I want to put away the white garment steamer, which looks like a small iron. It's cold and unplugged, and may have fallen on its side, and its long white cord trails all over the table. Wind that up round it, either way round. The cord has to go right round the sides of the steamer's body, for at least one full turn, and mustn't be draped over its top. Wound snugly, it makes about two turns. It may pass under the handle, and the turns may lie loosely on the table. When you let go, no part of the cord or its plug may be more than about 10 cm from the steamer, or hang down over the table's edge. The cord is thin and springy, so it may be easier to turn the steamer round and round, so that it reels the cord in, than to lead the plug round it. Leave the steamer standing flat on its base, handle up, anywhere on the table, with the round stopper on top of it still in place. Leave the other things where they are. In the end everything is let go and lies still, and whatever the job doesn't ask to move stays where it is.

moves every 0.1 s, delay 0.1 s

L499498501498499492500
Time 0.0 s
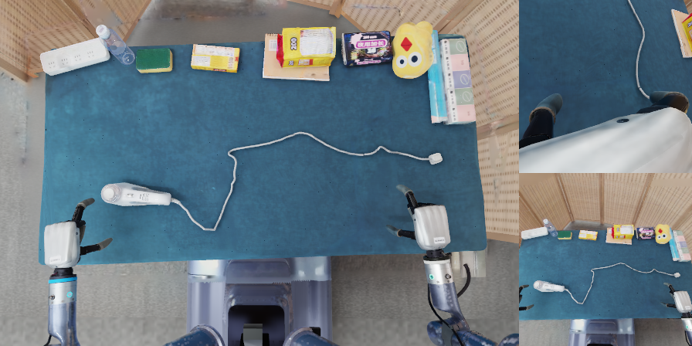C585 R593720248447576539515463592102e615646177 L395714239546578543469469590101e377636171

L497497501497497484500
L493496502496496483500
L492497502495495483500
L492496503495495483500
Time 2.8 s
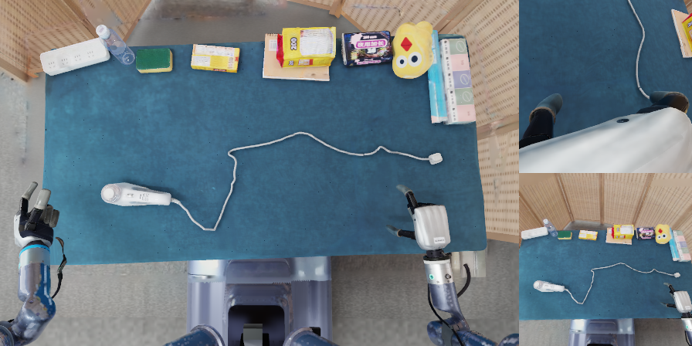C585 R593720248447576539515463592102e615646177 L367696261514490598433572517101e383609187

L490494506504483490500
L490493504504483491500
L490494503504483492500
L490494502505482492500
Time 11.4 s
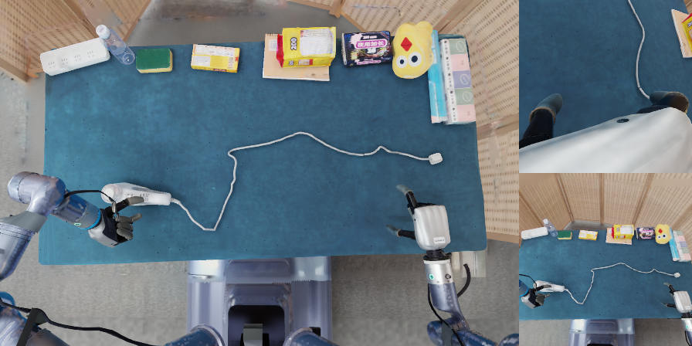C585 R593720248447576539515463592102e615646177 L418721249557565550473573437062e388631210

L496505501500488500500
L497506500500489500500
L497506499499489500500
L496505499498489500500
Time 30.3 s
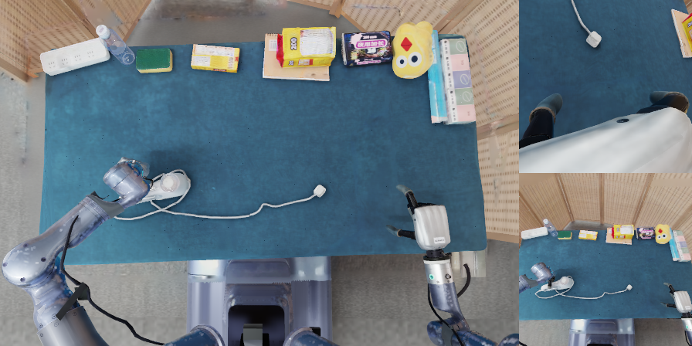C585 R593720248447576539515463592102e615646177 L412736259489566425478572566029e404640226

L497501519501518500490
L499501519501519500490
L502501519501520499490
L503501519500519499490
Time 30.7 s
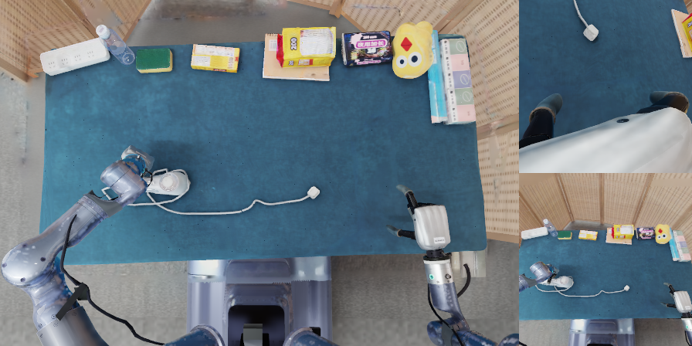C585 R593720248447576539515463592102e615646177 L410736266469566432497571570029e404640226

L504501519500518499490
L507501519501519499490
L509501518501519499490
L510501516500517499490
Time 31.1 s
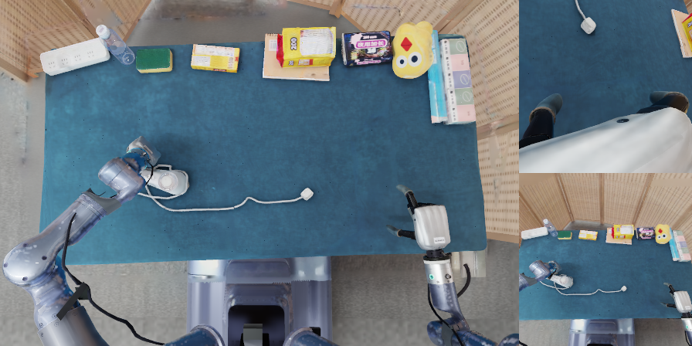C585 R593720248447576539515463592102e615646177 L410736274451566443516571568029e405640226

L509501514500514499490
L509501511501512498490
L507501506501506499490
L506501505500505499490
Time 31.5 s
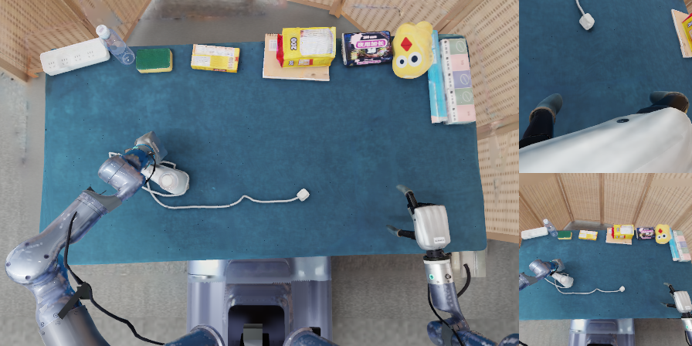C585 R593720248447576539515463592102e615646177 L412736279441566453529571564029e405641226

L506501506500507499490
L507501506500507499490
L507501506500507499490
L507500507500507499490
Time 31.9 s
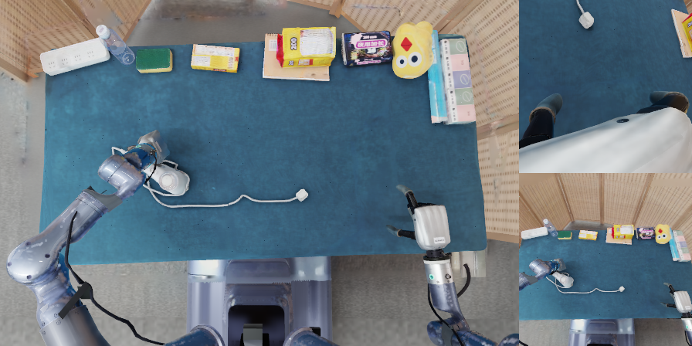C585 R593720248447576539515463592102e615646177 L413736280437565459535572560029e406641226

L506500506501505499490
L505500504
L504501502
L503501501
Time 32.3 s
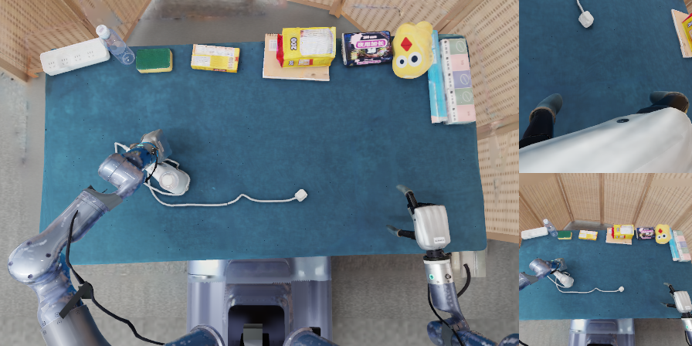C585 R593720248447576539515463592102e615646177 L414736282435566463538571558029e406641227

L503501501
L503501501
L502500500
hold
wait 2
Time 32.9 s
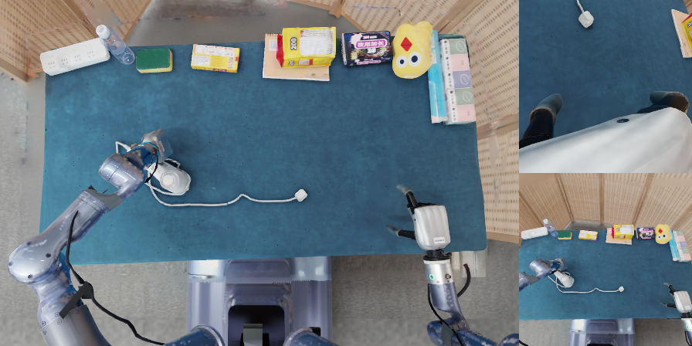C585 R593720248447576539515463592102e615646177 L415736282435566463539571559029e406642227

hold
L505500506500508500490
L510500511500516500490
L513500513500518499490
L513500512500518500490
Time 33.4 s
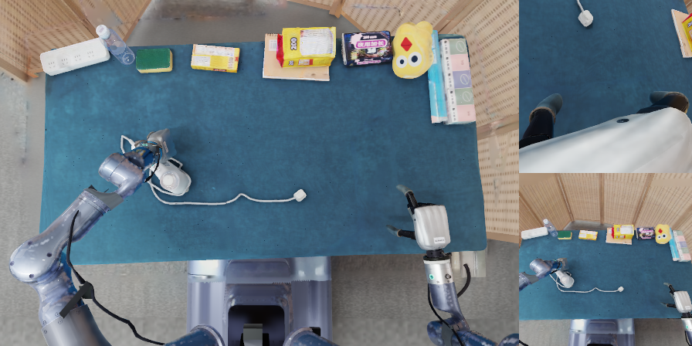C585 R593720248447576539515463592102e615646177 L418736285430566474548571552029e406642227

L514500511500518500490
L516500511500519500490
L516500509500518500490
L517500508500518500490
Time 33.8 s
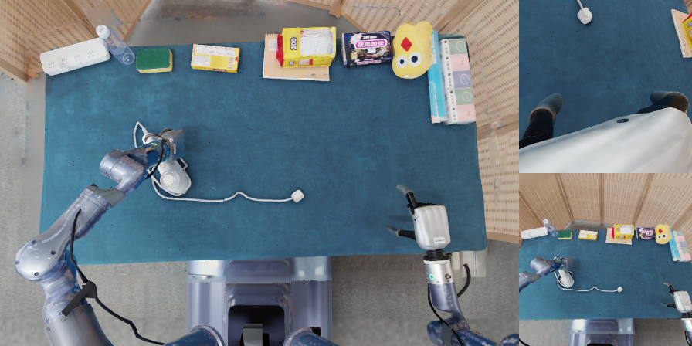C585 R593720248447576539515463592102e615646177 L423737290425566494560571536029e407644227

L518500506500518500490
L519499505500518500490
L522499502499519500490
L524500500499519500490
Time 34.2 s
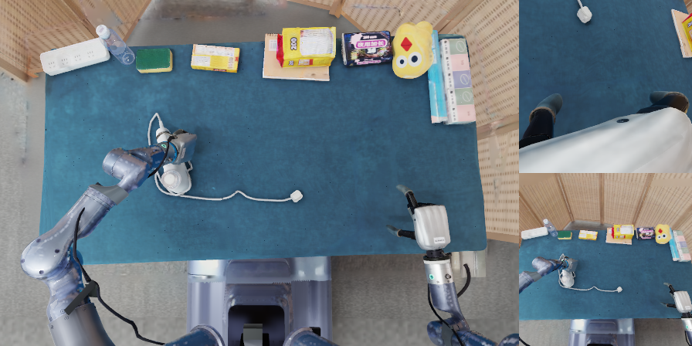C585 R593720248447576539515463592102e615646177 L431736293426566515568571518029e409646228

L526500498499518499490
L528500496500518499490
L531500494500519500490
L534500492500520500490
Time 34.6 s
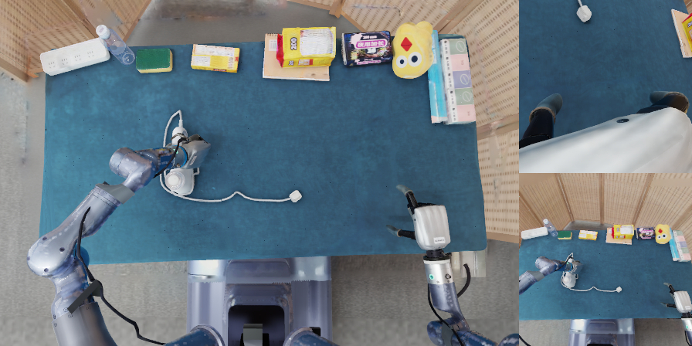C585 R593720248447576539515463592102e615646177 L440736293433566534570571500029e411647228

L535501489499519500490
L534501488499519500490
L535500487499519500490
L536500486499519499490
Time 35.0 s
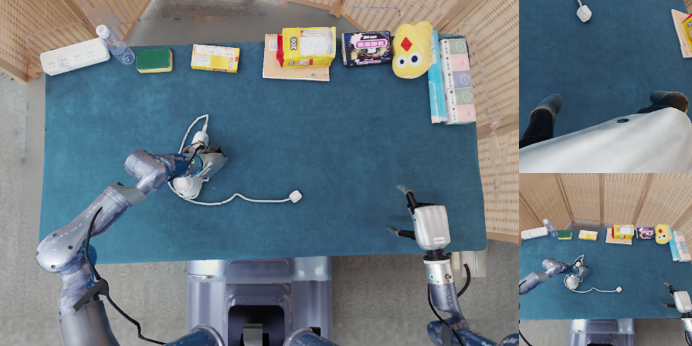C585 R593720248447576539515463592102e615646177 L454736290445566551567572480029e414648230

L535500485499519499490e510508502
L534500483500518500490e510508502
L534500482500519500490
L534500481500520500490
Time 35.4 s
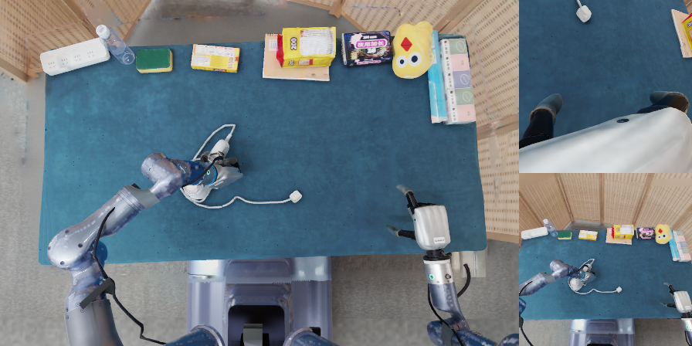C585 R593720248447576539515463592102e615646177 L467736284461566564560571463030e418650231

L532500481499519500490
L531500479499519500490
L529501478499519500490
L528501477500520500490
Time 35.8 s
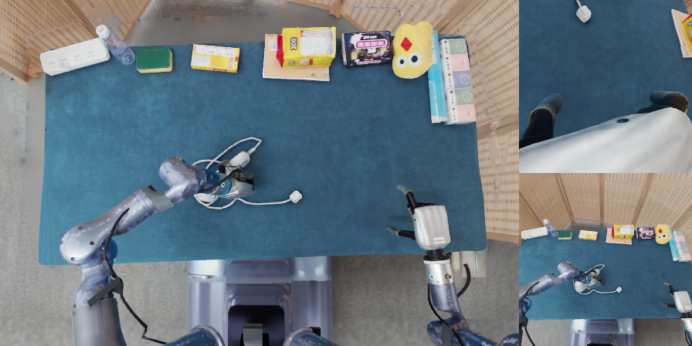C585 R593720248447576539515463592102e615646177 L480736277479566572548571448029e422651232

L526501477500520500490
L524501476499520501490
L521501476499520501490
L518501478500518500490
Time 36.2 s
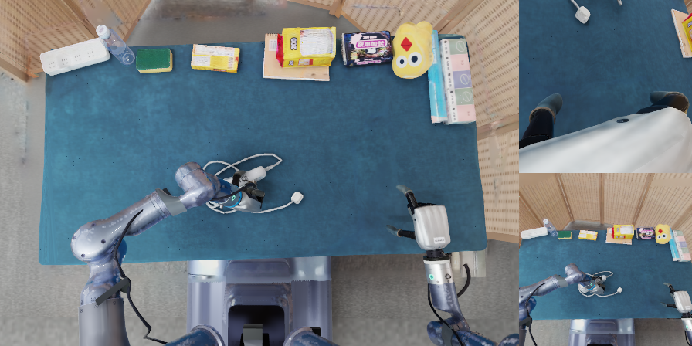C585 R593720248447576539515463592102e615646177 L490736269500566575531571437029e427652233

L510501486500511500490
L507501487500511501490
L507500486500513501490
L506500486499512500490e504506499
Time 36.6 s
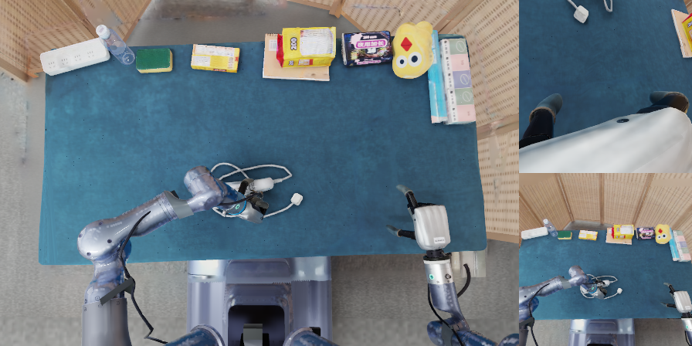C585 R593720248447576539515463592102e615646177 L495736264514566574519571433029e429652234

L504501490499508500490e503506499
L502501492499506500490
L501501492500507501490
L501501492500507501490
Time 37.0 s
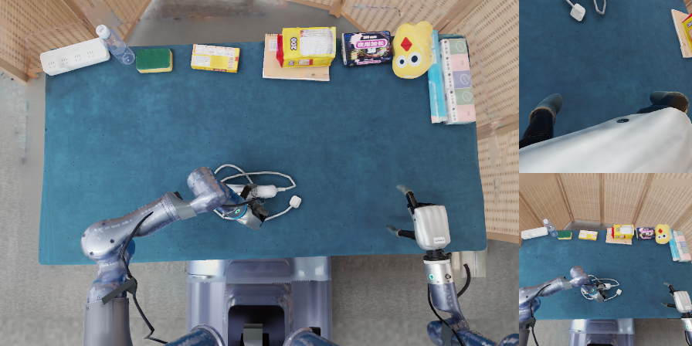C585 R593720248447576539515463592102e615646177 L496736260523566571512571431029e430653234

L501501491500508500490
L501500492500508500490
L501501492500506501490
L500501495500503501490
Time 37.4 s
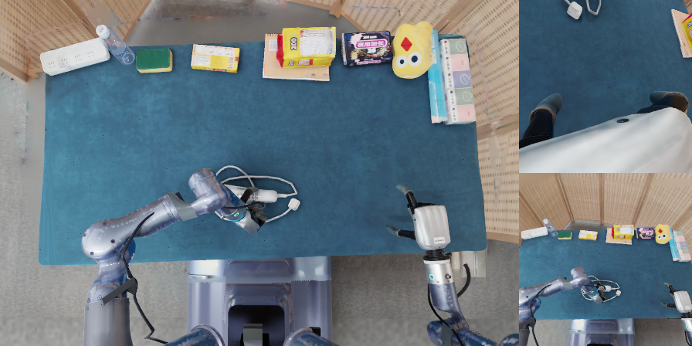C585 R593720248447576539515463592102e615646177 L497736257529566569505571430029e430653234

L500500497
hold
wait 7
L500501500500501500517
L500502500500500500517
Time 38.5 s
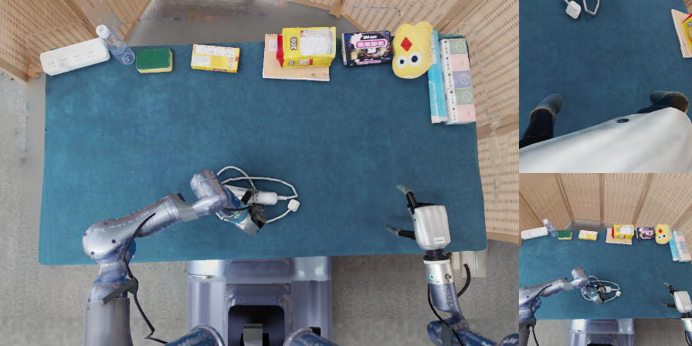C585 R593720248447576539515463592102e615646177 L497736256531566568503571430029e431653234

L500500500500500500527
L499498500500500500516
L499497497500500500519
L499496496500500500514
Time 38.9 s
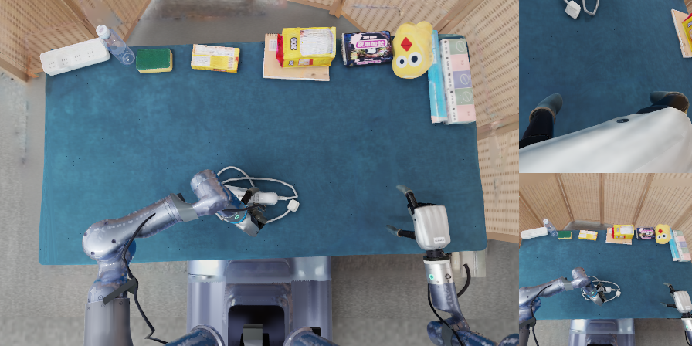C585 R593720248447576539515463592102e615646177 L498736256531566568503571430048e430653234

L498497491500500500512
L497498487500499500507
L497497482500500500509
L497496481501500500508
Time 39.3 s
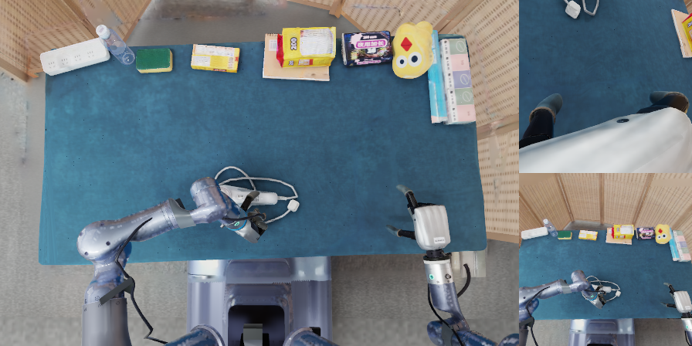C585 R593720248447576539515463592102e615646177 L498734251531567568503571429060e428652234

L497487483501500500510
L497477486501501500508
L484479494501497500507
L470487500501494500505
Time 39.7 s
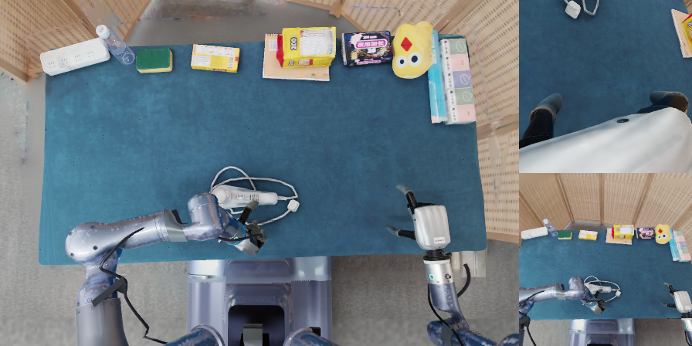C585 R593720248447576539515463592102e615646177 L496728244530566568504571430068e423650233

L464492503501493501500e467499488
L464491503501492501508e468499486
L464491502501492501508
L464491503501492501505
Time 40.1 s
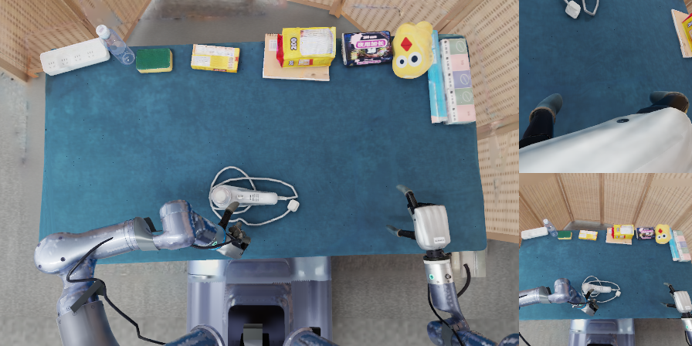C585 R593720248447576539515463592102e615646177 L483724243523566571510571431073e411648228

L464491502501492500509
L463491502500492500509
L464491501500492501506
L464491501501492501509
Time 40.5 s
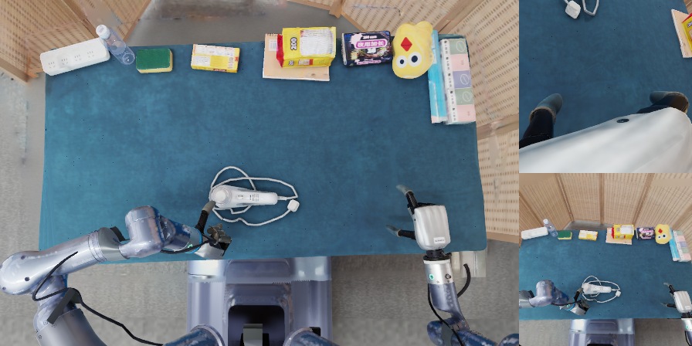C585 R593720248447576539515463592102e615646177 L469720243515566574517572432080e399644221

L463491500501492501509
L464492501500492500506
L464491501500492500508e478494472
L463491500500491501508
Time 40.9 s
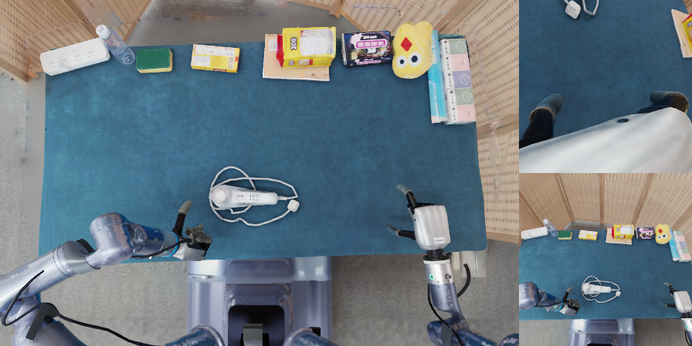C585 R593720248447576539515463592102e615646177 L455717243507566575524572435088e390640211

L464492499500491501505
L464492499501492500506
L462491499501492500506
L463491498500491500505
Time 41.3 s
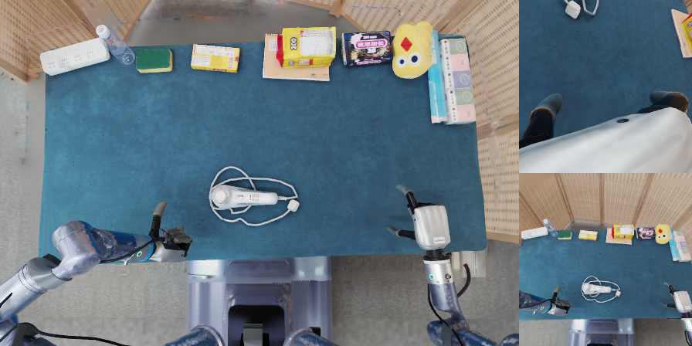C585 R593720248447576539515463592102e615646177 L441713242499565576531572438093e383637200

L463492499499491500500
L462492499499491500500
L463492499500491501500
L463492498500491501500e495497474
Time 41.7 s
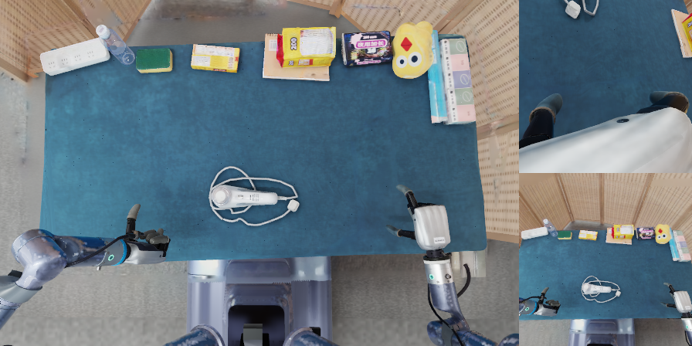C585 R593720248447576539515463592102e615646177 L427710241491566575538572441095e379633188

L463491497500491500500e496499475
L466493497500492499500
L478496498499495500500
L482496498499495500500
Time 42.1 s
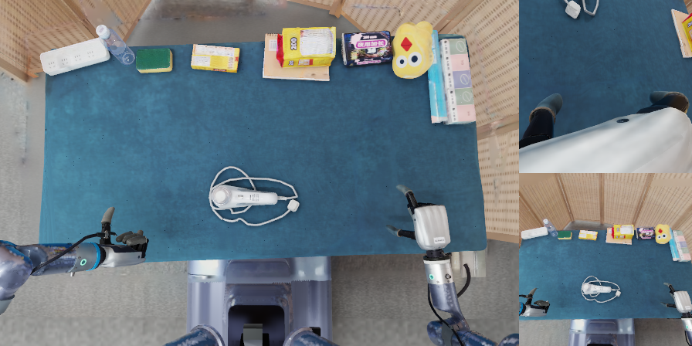C585 R593720248447576539515463592102e615646177 L415706240484566574544572445095e378631180

L482495499500496500500
L481496498500495500500
L485497499500496500500e499506493
L488498499e500508495
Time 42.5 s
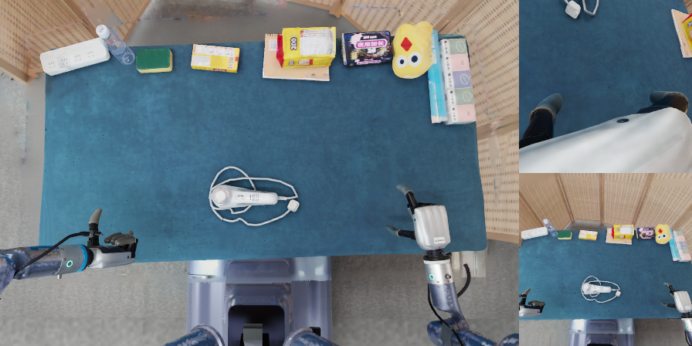C585 R593720248447576539515463592102e615646177 L409705239480566572547571448095e377630177

L490499499500498500500
L491499499500497500500
L492499499
L492499499500498500500
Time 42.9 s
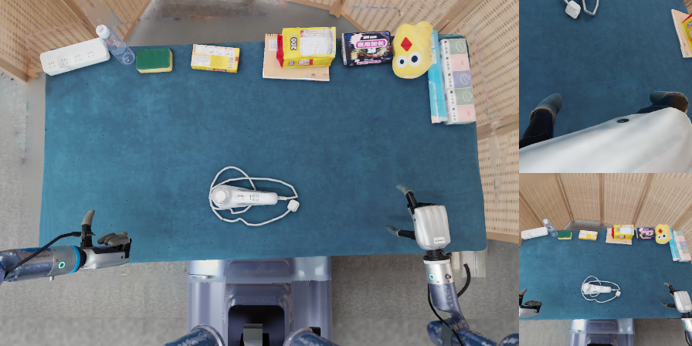C585 R593720248447576539515463592102e615646177 L405704239479566572548571449095e377632175

L491499499e500508498
L493499500e500509499
L497501500
hold
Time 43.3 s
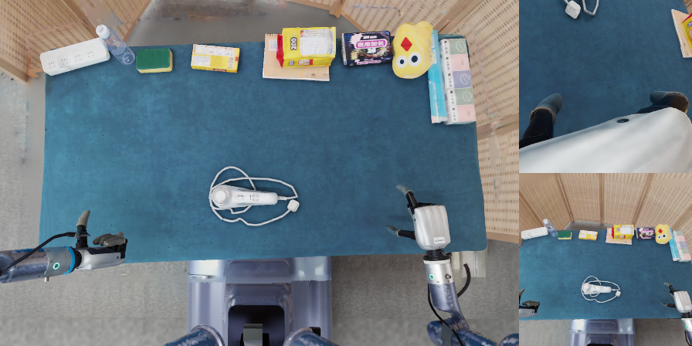C585 R593720248447576539515463592102e615646177 L403703239478566572548571449095e377634174

hold
hold
hold
hold
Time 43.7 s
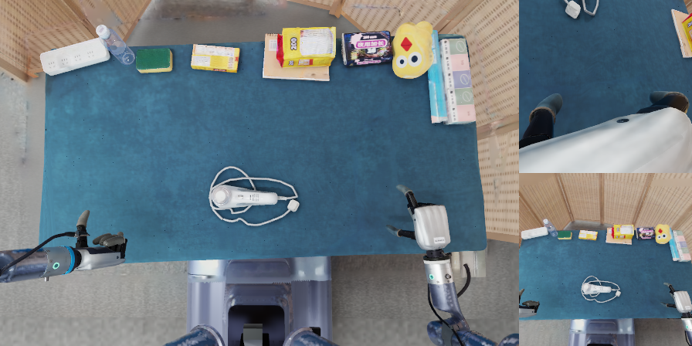C585 R593720248447576539515463592102e615646177 L403704239478566572549571449095e377634174

hold
hold
hold
hold
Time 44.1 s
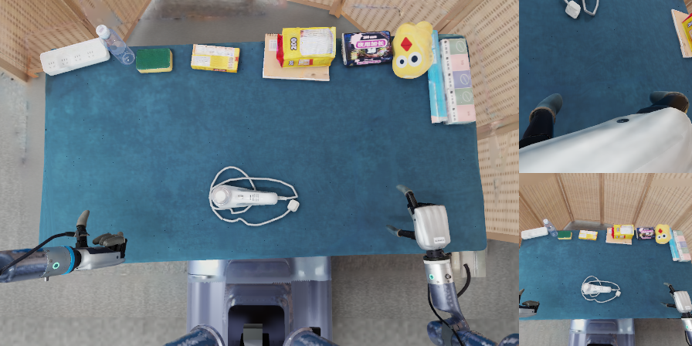C585 R593720248447576539515463592102e615646177 L403704239477566572549571450095e377634174

hold
hold
hold
hold
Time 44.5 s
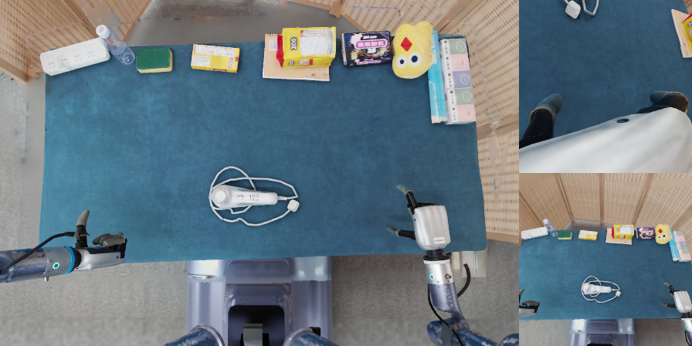C585 R593720248447576539515463592102e615646177 L403704239477566572549571450095e377634174

done
